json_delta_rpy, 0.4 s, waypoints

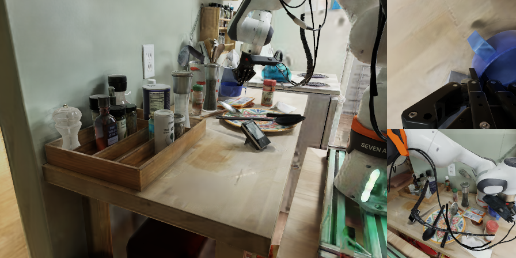R 511 -590 62, 23 -7 -97, 58 81 8, 6. Camera 109 654 312, 43 -83 -35, -88 -47 3

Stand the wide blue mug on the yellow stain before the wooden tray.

{"arm": {"position": {"x": -92.8, "y": 84.9, "z": 68.1}, "rotation": {"roll": 1.1, "pitch": 1.1, "yaw": 8.9}, "grip": 0.01}}
